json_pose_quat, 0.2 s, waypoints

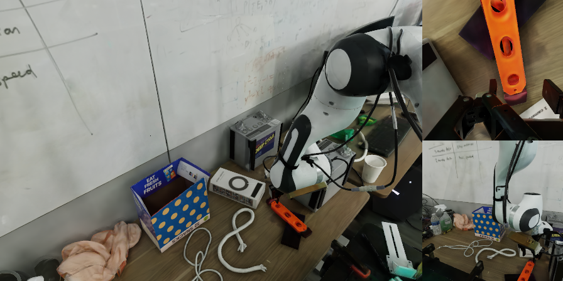R 482 -229 93, 7 -6 -100, 39 92 -2, 57. Camera 110 398 888, 64 -49 -59, -63 -78 -4
{"arm": {"position": [0.482, -0.229, 0.093], "rotation": [0.040, 0.201, 0.979, -0.020], "gripper": 0.057}}

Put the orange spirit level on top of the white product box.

{"arm": {"position": [0.457, -0.228, 0.105], "rotation": [0.045, 0.112, 0.993, -0.008], "gripper": 0.063}}
